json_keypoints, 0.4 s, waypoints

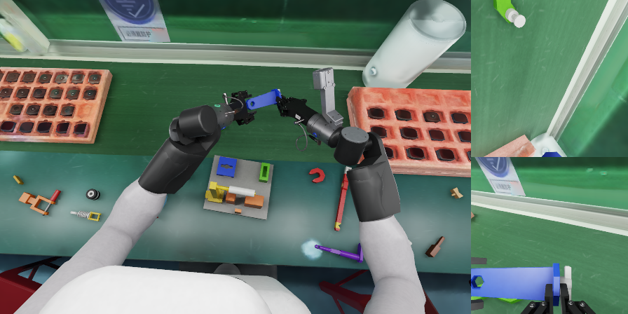R 554 -151 197, 72 56 -42, 48 -83 -27, 7. L 521 -59 215, 61 -48 -64, 79 28 55, 41. Camera 142 -32 841, 33 1 -94, 4 -100 0
{"right": {"points": [468.4, -218.2, 247.2, 547.9, -140.3, 200.5, 560.9, -162.5, 193.1]}, "left": {"points": [448.3, -1.2, 290.9, 545.2, -50.2, 231.3, 497.1, -67.1, 198.1]}}

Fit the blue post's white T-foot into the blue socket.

{"right": {"points": [468.3, -218.2, 247.4, 549.5, -143.2, 199.6, 559.1, -159.8, 194.1]}, "left": {"points": [448.8, -1.8, 291.6, 535.3, -54.4, 224.9, 507.8, -64.1, 205.9]}}
